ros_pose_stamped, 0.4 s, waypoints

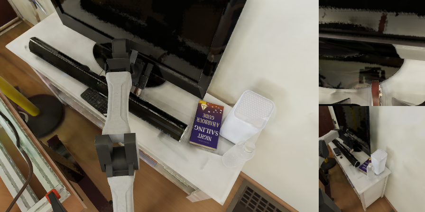R 479 363 78, 59 14 -80, 19 -98 -4, 74. Camera 145 20 777, 38 25 -89, 58 -81 2
pose: {position: {x: 0.4788, y: 0.3626, z: 0.0782}, orientation: {x: -0.944, y: -0.085, z: -0.315, w: 0.047}}
gripper: {position: 0.0740}

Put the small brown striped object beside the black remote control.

pose: {position: {x: 0.4851, y: 0.3521, z: 0.0330}, orientation: {x: -0.953, y: -0.088, z: -0.290, w: 0.027}}
